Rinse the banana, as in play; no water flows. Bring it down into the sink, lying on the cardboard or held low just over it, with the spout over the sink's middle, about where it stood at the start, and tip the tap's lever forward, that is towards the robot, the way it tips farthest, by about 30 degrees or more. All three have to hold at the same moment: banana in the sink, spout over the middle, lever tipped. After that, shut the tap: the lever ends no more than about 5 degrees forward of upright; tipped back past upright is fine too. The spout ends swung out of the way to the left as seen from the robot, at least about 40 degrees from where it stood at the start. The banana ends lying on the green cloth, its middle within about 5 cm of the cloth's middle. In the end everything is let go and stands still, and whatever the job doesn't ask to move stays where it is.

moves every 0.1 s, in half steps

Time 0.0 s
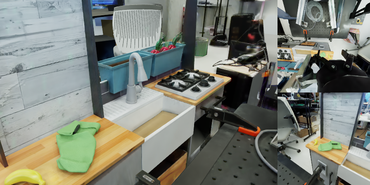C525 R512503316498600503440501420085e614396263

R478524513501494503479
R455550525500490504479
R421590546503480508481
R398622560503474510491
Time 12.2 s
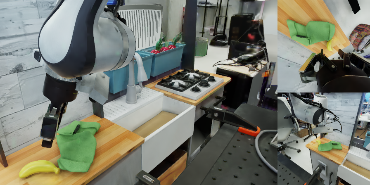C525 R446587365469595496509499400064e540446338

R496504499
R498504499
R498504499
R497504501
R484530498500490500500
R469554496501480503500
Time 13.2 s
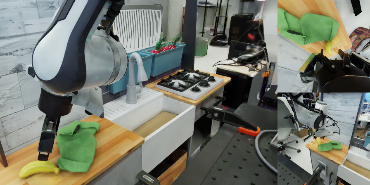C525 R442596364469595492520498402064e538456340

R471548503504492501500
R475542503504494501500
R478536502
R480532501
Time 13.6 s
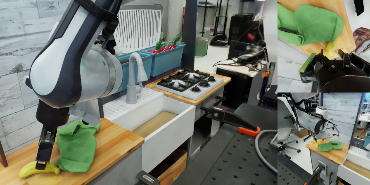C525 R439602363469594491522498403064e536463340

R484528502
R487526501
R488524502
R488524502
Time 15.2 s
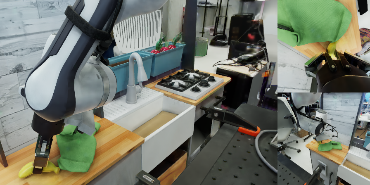C525 R436608363469595492524499403026e534470339

R504504500
R504504500
R504504500
R504504500
R504504500
R504504500
R504504500
R504504500
R504504500
R504474500
R503444497
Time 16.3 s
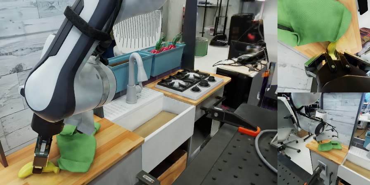C525 R436608364469595492523500403026e534469339

R505410498
R506380496
R530370510498510499490
R558374523497518497490
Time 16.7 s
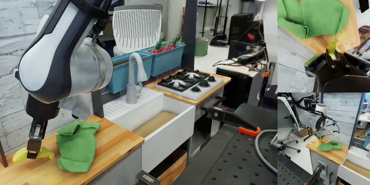C525 R434596367467594495520502402026e535461339

R584408538495524496490
R600440547494528498490
R603464550494532498490
R578474531496524500490
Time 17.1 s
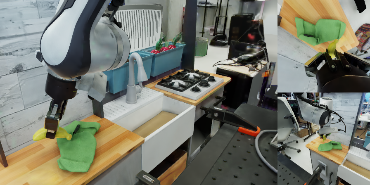C525 R445590377469595498508501400026e540452341

R570478530497526503490
R565476532496528505490
R570474541496532505490
R558472532499524504490
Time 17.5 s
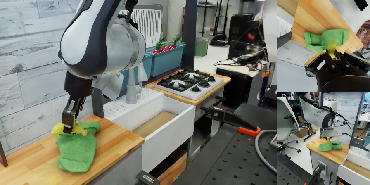C525 R454591384469595502495500400026e543451343

R563472536499526504490
R564472539499528504490
R572474546499532504490
R558474532499524504490
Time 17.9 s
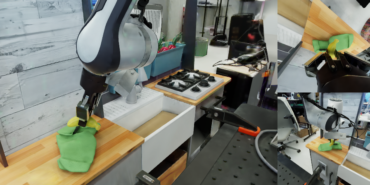C525 R462591393470595506482501402026e546449345

R561474535499526504490
R562474538498528506490
R570474545498532506490
R557474534499524504490
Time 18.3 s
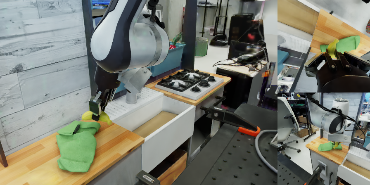C525 R470591401471595510469501405026e549449347

R561476535499526504490
R562476538499528504490
R568476545499532504490
R556476533499526504490
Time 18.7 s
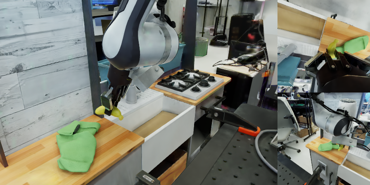C525 R479591410473595514457501410026e551449348

R559476537498526506490
R559478541500528506490
R569478549500532506490
R554480537500526504490
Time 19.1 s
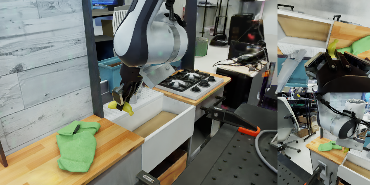C525 R488592418474595517446501416026e554449350

R555480540499526504490
R553482545499528504490
R560482554500532506490
R547484543500526506490
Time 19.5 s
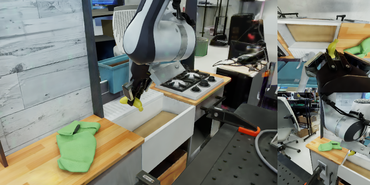C525 R496591426477595521436501423026e556449351

R547502543500524506490
R547518545498526506490
R545532548499528504490
R535558542500522504490
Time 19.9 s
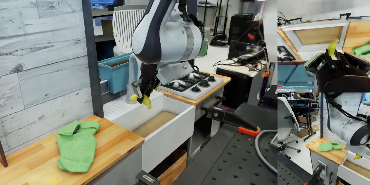C525 R505594432480595523427501431026e557452352

R521578532500518506490
R508580523500514506490
R499586519500510506490
R493588517501508507490
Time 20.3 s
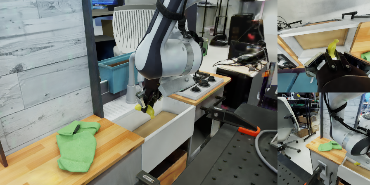C525 R507606434481596523424501435026e557462354

R491580516501506507490
R490582515503506508490
R489578517503504508490
R487570516504504506490
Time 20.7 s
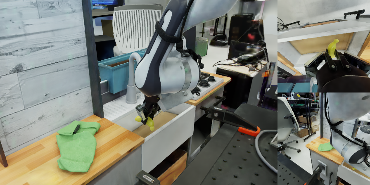C525 R508618435481596523424501435026e557474355

R488554514504504506490
R486544514504504506490
R488534513502504505490
R493530512502504505490
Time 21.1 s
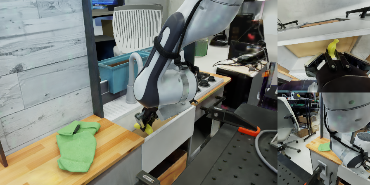C525 R506625435481595524424501435026e556482354

R496522511502504505490
R496520509500504504490
R497518507
R498518506
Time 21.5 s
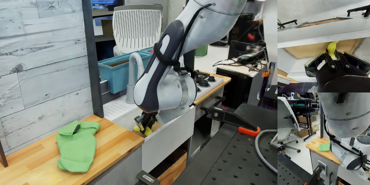C525 R506628436480595525424501436026e556487354

R499518504
R497518503
R497512503
R499508502
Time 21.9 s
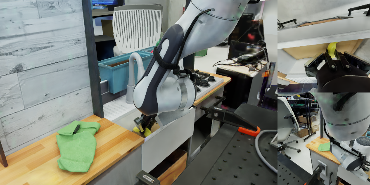C525 R506630437480595525423501436026e556489353

R501508498497502503526
R501508496497502503526
R502508494497502503526
R501506496497502503518
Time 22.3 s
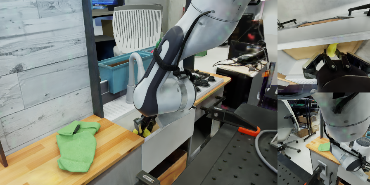C525 R506631437480595525423501436046e557490353

R501502498497502503510
hold
hold
hold
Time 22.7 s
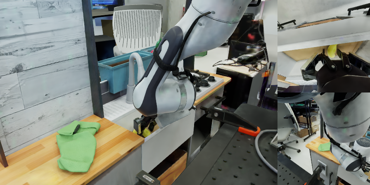C525 R506631437480595525423500437051e557490353

hold
hold
hold
hold
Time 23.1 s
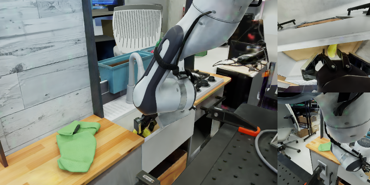C525 R506631437479595524423499436051e557489353

hold
R503466497
R508432497
R513388494503498499500
R521352491503496499500
R534344496511478494500
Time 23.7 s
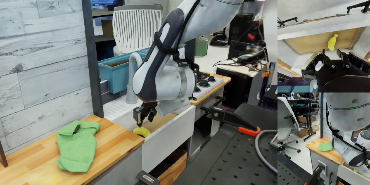C525 R505619440478594526424500435051e558480355

R549350501520462489500
R568366512533436483500
R582382522543416479500
R579394534554402474500
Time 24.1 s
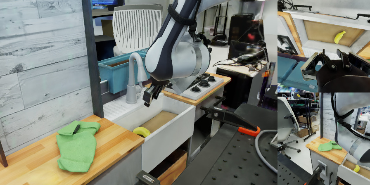C525 R513600447477591535449519416051e565464358

R570400545558394474500
R530410560561394471500
R494416573564394470500
R451430584567402469500
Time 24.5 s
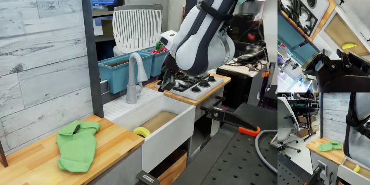C525 R521587458469583546503550413051e577461361

R419444594568412471500
R414466584556430479500
R420486569546444486500
R449502546531466493500
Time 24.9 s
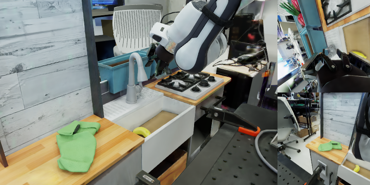C525 R511579470461574554538567436051e578468362

R477510530518482499500
R490512515511492500500
R489508506506494500500
R487504499504496501500
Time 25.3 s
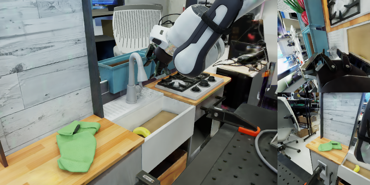C525 R510580473459572556542569441051e579473362

R486504497504496501500
R489504496
R493504497
R494500498
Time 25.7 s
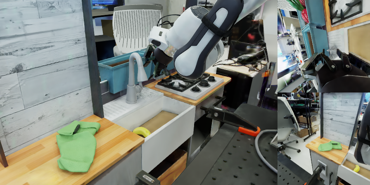C525 R509581473459572556543570442051e579474362

R494498498
R496496499
hold
hold
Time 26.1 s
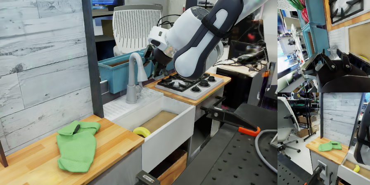C525 R508581472458571556542570442051e579475362

hold
hold
hold
R493514506
R484526513
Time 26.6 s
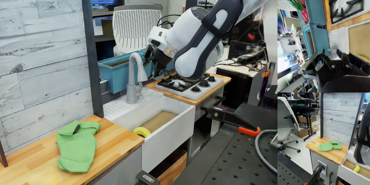C525 R508581473458571557541571443051e579476362

R473540519
R469550524
R468554530
R471552534
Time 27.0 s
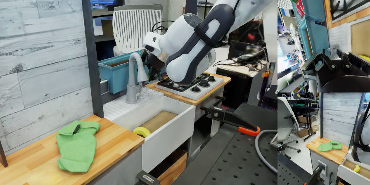C525 R502587474457571556541570442051e577484361

R494542521501500498489
R517532507501500498489
R533524492501500498491
R537516483
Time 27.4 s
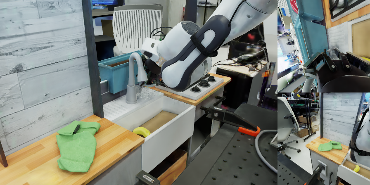C525 R503591475457570557541571443040e577491360

R538518474
R538522466
R535520462494500498500
R533516461493500497500
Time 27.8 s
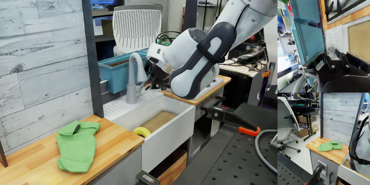C525 R507595472457569558541573445040e577491360

R517500479493500497500
R504484495493500497500
R495472507494500498500
R491470511493500497500
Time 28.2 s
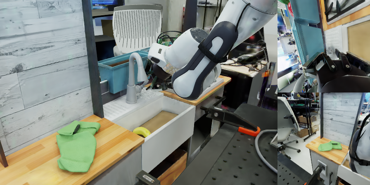C525 R507593472456568558540573445040e577490360

R494480509493500495500
R502488505493500495500
R508496501494498493500
R509500499493498495500
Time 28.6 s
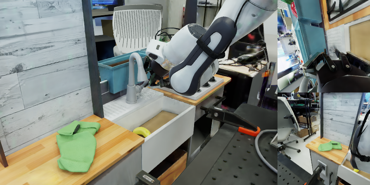C525 R506591473457569558540572444040e578489360

R509500499495498496500
R509500499495498496500
R508500497495498496500
R502502494
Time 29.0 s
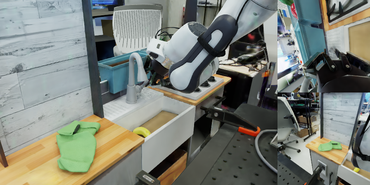C525 R507591474457570557541571443040e579488361

R501500492
R499500491
R500498494
hold
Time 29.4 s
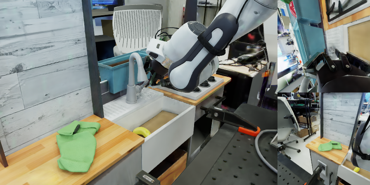C525 R507591473457571556542570443040e579488361

hold
hold
hold
hold
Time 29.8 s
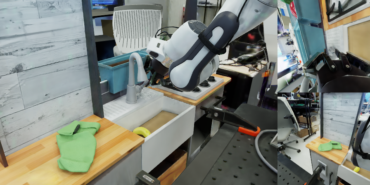C525 R507591473457571556542570442040e579487361

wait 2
R492496510
R484490517
R477484525
R473478534
R474478537
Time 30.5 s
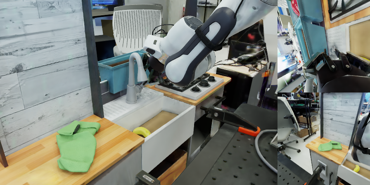C525 R504589474458573554543569441040e579486361

R475482540
R484492534506502502500
R491502527505504504500
R500508522505504504500
